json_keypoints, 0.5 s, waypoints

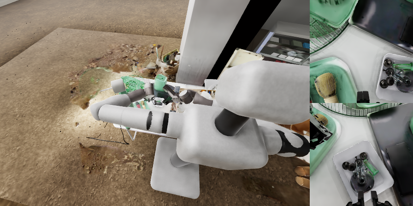R 380 229 70, 25 61 -75, 91 -41 -4, 11. L 359 360 76, 32 7 -94, 29 -96 2, 0. Camera -181 208 891, 54 10 -84, 18 -98 0
{"right": {"points": [350.2, 155.9, 160.6, 365.7, 235.3, 70.6, 393.7, 222.7, 69.5]}, "left": {"points": [320.6, 350.8, 189.3, 362.2, 350.1, 76.3, 356.4, 369.3, 75.8]}}

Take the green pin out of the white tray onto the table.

{"right": {"points": [348.9, 158.0, 152.7, 364.7, 236.9, 62.5, 391.5, 224.7, 61.4]}, "left": {"points": [373.7, 312.4, 171.1, 413.2, 293.5, 58.9, 412.4, 313.4, 57.0]}}
